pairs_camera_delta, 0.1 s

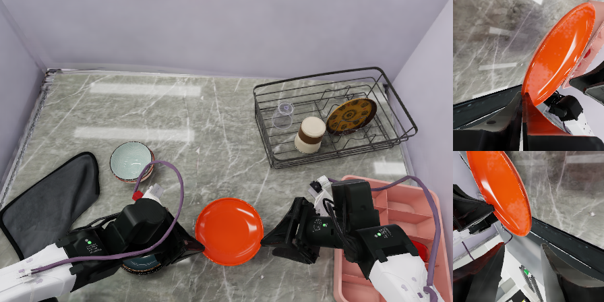R 97 191 674, -72 10 69, 60 59 54, 44. L -62 202 695, 61 5 79, 62 -64 -44, 4. Camera 827, 2 -49 -87

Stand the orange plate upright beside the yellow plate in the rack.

R: position x=-6 y=-6 z=+13 rotation rx=+1.5 ry=+0.1 rz=+1.0 | L: grip=-4
